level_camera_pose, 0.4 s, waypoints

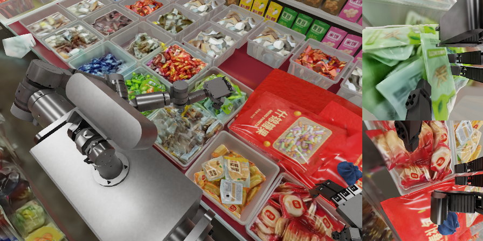R 489 759 127, -1 100 -2, -8 -2 -100, 103, tips -59 -38 150, -92 -154 147, -69 -176 144, -6 -90 65. L 198 909 722, -9 100 4, 56 1 83, 53, tips -56 84 126, -74 155 130, -43 164 129, -11 105 33. Camera 1009, 0 84 54, 100 0 0
R622690282499600498492498400103t500500500i500500500m500500500r500500500 L550727430491600504556501583053t500500500i500500500m500500500r500500500

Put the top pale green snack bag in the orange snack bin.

R622690282500600499492499400105t500499500i500501500 L548709429493600504556500583038t500499501i500499500m500499500
